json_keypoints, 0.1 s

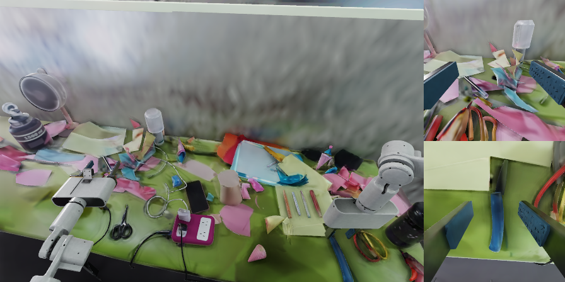R 349 -420 61, 1 -2 -100, -3 -100 2, 58. L 579 412 146, 99 0 -13, 0 -100 -1, 94. Base. Camera 56 -1 730, 75 0 -66, 0 -100 0
{"right": {"points": [347.1, -417.8, 180.6, 349.5, -381.5, 59.8, 347.5, -459.3, 61.4]}, "left": {"points": [460.2, 412.0, 161.1, 579.0, 354.8, 145.0, 579.4, 468.8, 146.3]}, "base": [0.0, 0.0, 0.000]}

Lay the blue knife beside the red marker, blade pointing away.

{"right": {"points": [309.4, -420.4, 180.1, 309.9, -382.7, 59.7, 307.8, -460.0, 60.4]}, "left": {"points": [460.4, 412.0, 161.0, 579.3, 354.9, 145.0, 579.6, 468.9, 146.1]}}
